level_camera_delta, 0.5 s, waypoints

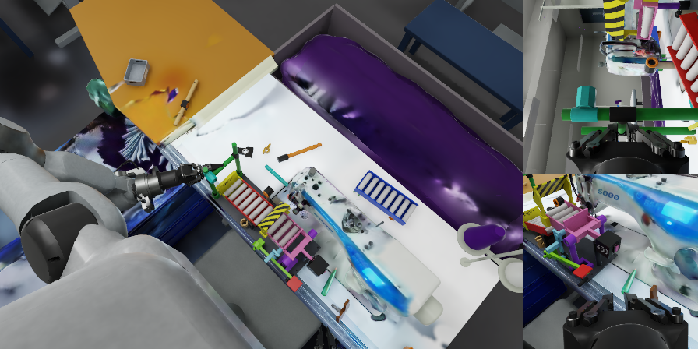R 160 962 -72, 5 66 75, 100 0 -7, 18. L -119 925 363, 97 -1 26, 1 100 0, 14. Camera 1086, 0 94 34, 100 0 0

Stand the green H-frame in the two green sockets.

R500500500500500500501 L499506500500500500486
